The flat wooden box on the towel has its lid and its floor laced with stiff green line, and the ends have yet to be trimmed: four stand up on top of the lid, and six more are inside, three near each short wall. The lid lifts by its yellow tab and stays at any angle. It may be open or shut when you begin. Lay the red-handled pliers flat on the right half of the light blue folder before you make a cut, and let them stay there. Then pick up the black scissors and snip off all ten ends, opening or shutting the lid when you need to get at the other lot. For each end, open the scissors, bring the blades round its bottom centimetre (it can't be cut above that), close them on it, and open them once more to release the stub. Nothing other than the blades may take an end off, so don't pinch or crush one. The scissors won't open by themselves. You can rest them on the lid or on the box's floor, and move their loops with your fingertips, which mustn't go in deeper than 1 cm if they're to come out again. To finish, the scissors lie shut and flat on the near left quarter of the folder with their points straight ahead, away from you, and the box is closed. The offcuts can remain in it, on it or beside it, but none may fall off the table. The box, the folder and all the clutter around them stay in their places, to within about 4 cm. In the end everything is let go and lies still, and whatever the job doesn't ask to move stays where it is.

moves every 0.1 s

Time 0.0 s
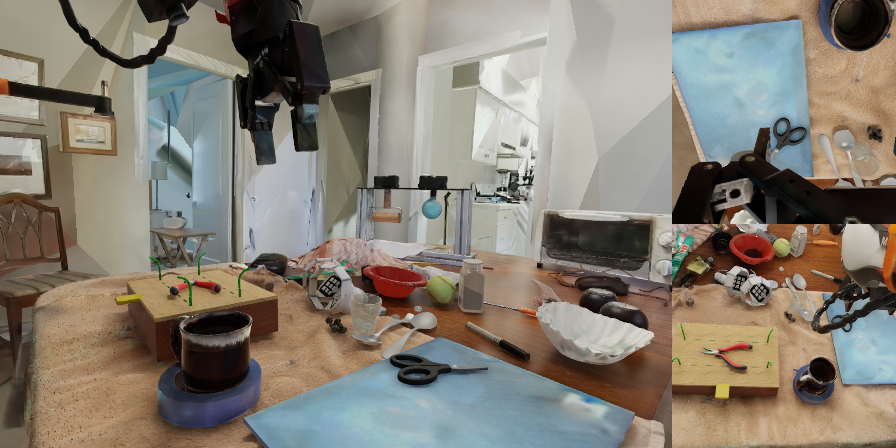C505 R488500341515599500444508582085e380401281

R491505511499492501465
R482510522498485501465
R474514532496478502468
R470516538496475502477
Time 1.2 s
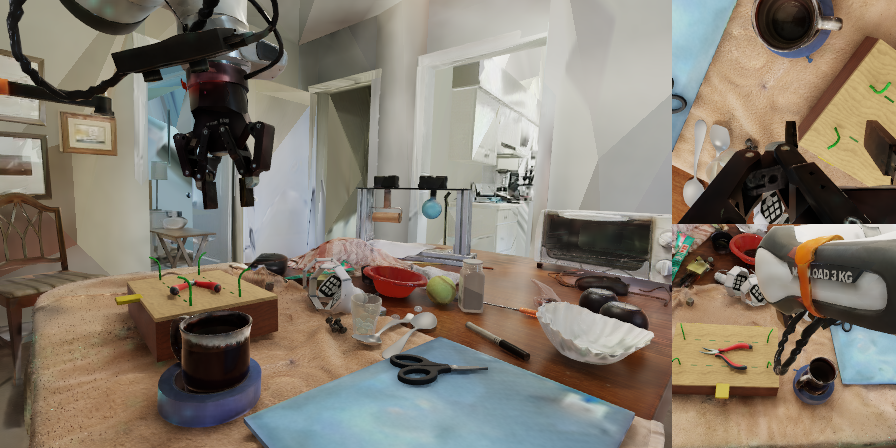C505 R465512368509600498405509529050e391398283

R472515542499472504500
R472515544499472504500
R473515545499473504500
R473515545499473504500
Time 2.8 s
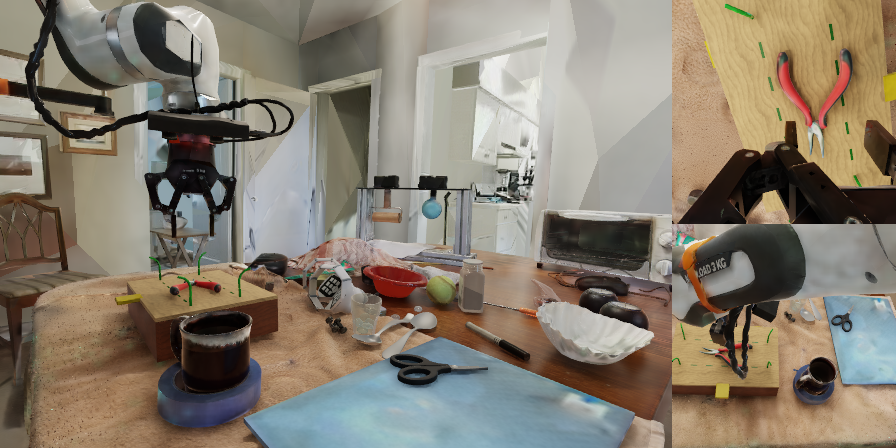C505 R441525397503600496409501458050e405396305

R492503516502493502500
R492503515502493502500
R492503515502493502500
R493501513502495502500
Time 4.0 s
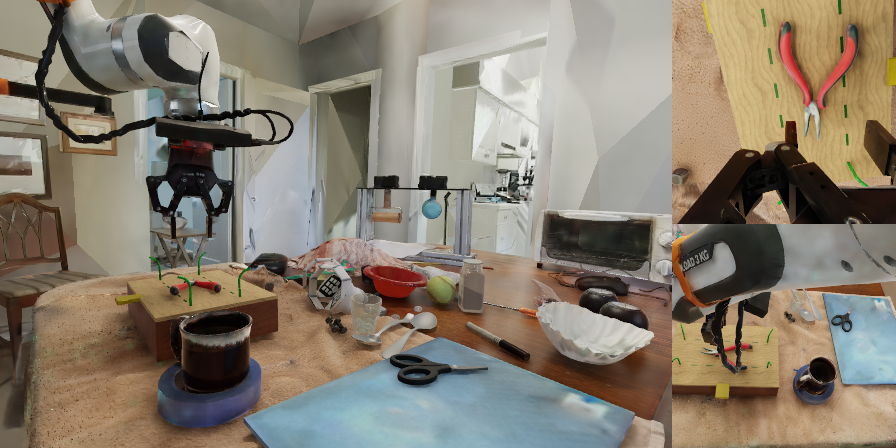C505 R439526402501600497413499451050e407396309

hold
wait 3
R501511498500501499500
R502522497501502498500
R503532497501503498500
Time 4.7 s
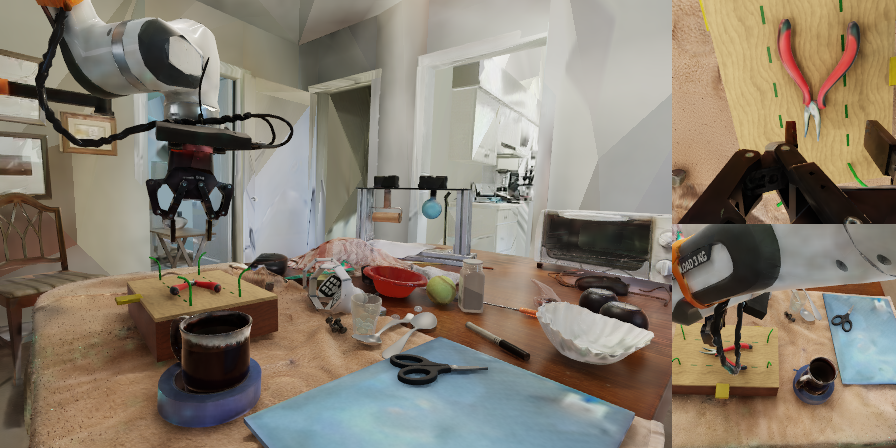C505 R438529402500600497413499451050e408397310

R504537495501504498500
R505529495500504497500
R506525496500504497500
R507521496500503497500
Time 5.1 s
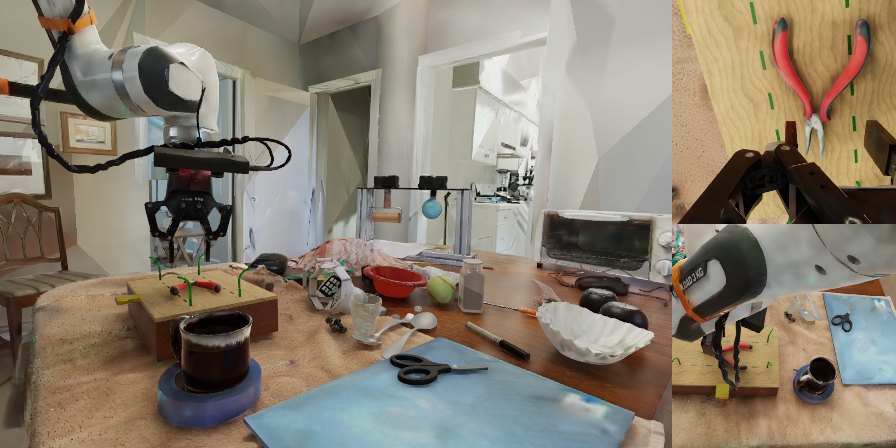C505 R438538402500600497412498452050e410398316

R507516496501502497500
R507515496501502497500
R507514495501502496500
R507513495501502496500
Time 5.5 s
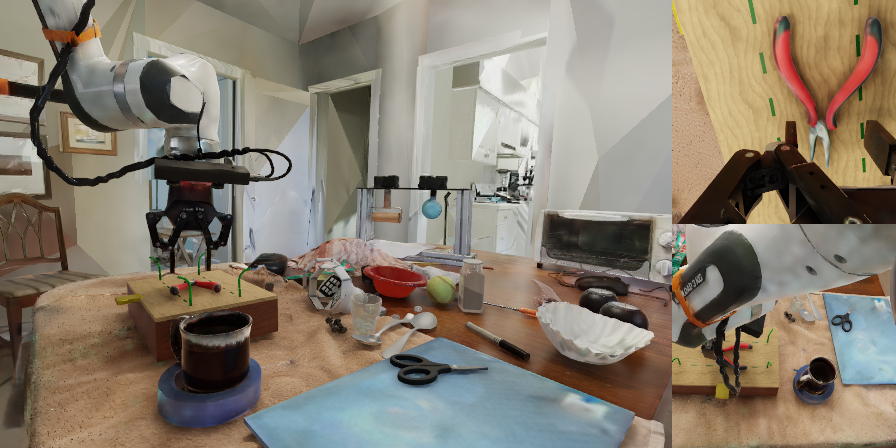C505 R438542402500600497412498453050e412399319

R506510495500502497500
R506509495500502497500
R506509496501502497500
R507510497501502497500
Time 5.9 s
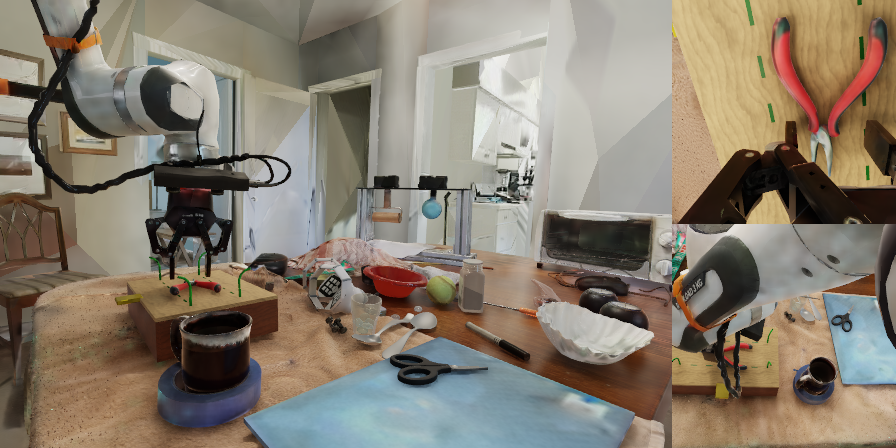C505 R438544402500600497412499453050e412399321

R506511496501501497500
R506509495500501497500
R506506495500501497500
R506503496501502497500
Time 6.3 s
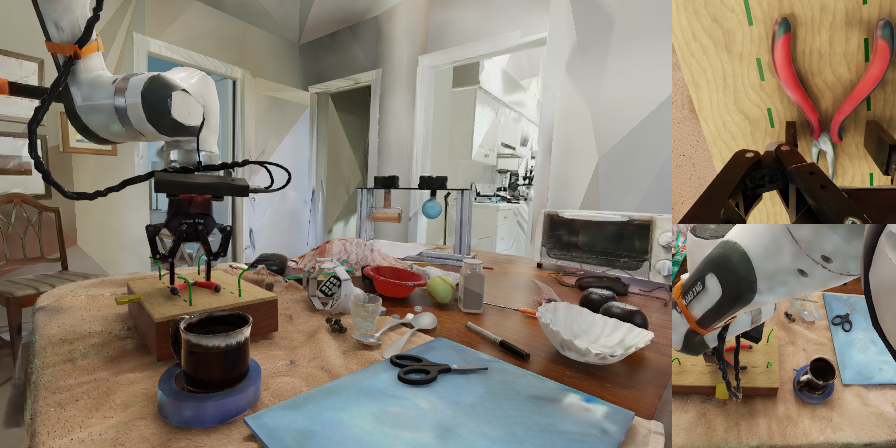C505 R438546401500600497412498453050e413400322

R506501497501502497500
R506501496501502497500
R506501496501502497500
R505501496
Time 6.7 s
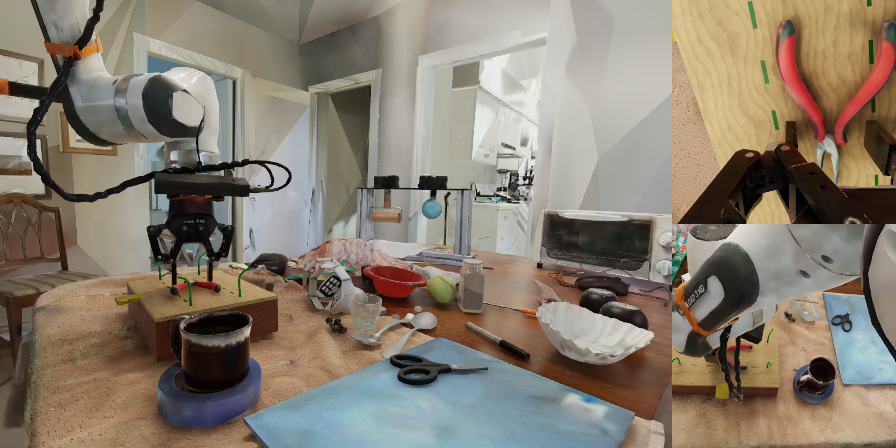C505 R439546401502600497411500454050e413400322

R503501496
R501500497
hold
R500498500
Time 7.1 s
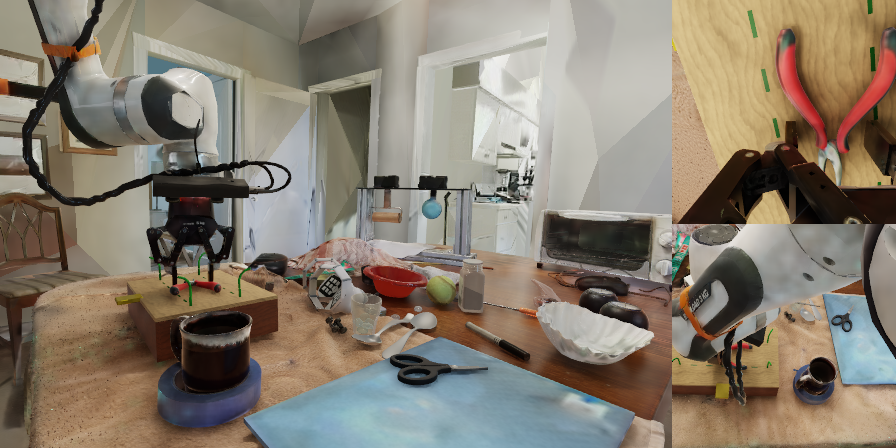C505 R440547401502600497411501455050e414400322

R500497500
R500497500
R500497500
R500498500
hold
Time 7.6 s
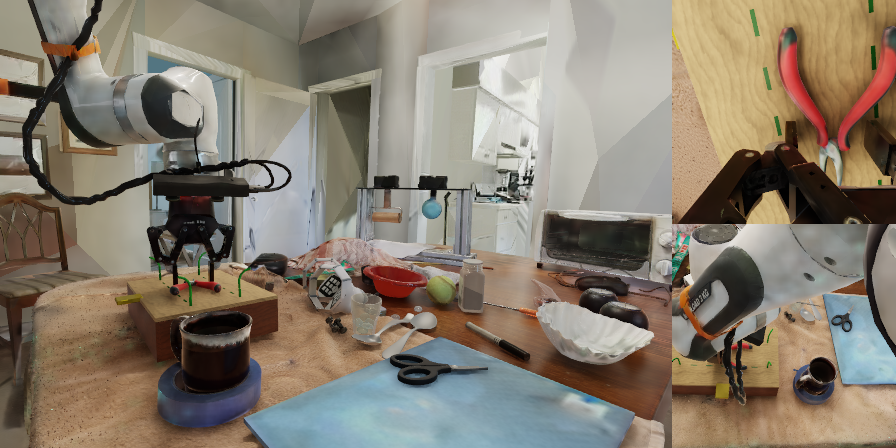C505 R440547401503600498411501455050e413400322

hold
hold
hold
R499500499499500500460
R499500499499500500460
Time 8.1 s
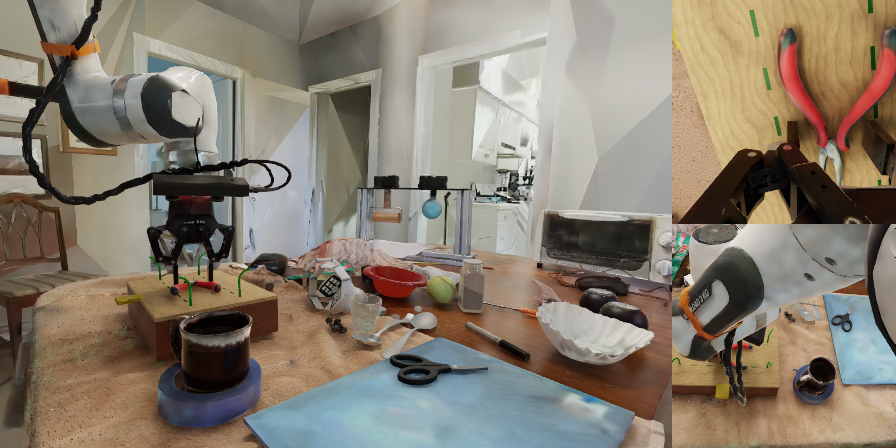C505 R440547401503600498411502455043e413400322

R499500499499500500460
R499500499499500500462
R499500499499500500470
R499500499499500500472
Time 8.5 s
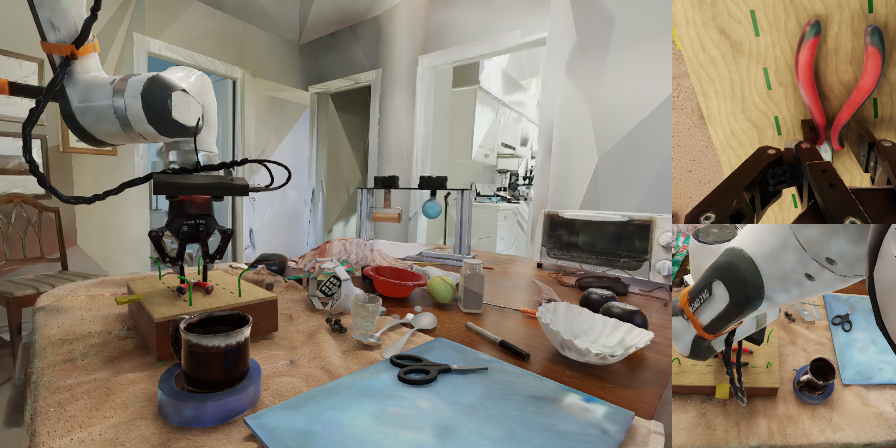C505 R440546401503600498411502454028e413400322

R499500499499500500472
R499500499500500500472
hold
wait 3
R499484501
